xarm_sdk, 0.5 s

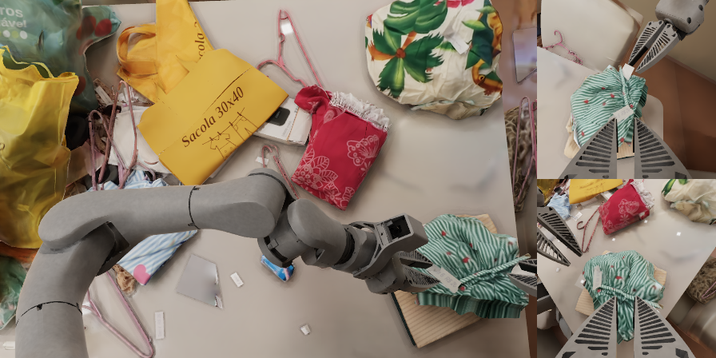R 224 -395 170, 20 49 -85, 64 -72 -26, 26. L 221 -231 175, -12 -68 -72, -91 -21 35, 26. Camera 175 -27 1056, 24 9 -97, 2 -100 -9
right.set_servo_cartesian([224.0, -394.6, 169.9, -162.7, -27.2, 33.5])
right.set_gripper_position(186)
left.set_servo_cartesian([220.8, -231.0, 174.8, 153.9, -36.6, -60.6])
left.set_gripper_position(186)

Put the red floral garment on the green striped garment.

right.set_servo_cartesian([319.4, -335.1, 201.3, -167.8, -35.9, 45.3])
right.set_gripper_position(209)
left.set_servo_cartesian([281.2, -125.5, 187.2, 169.8, -41.8, -60.3])
left.set_gripper_position(213)
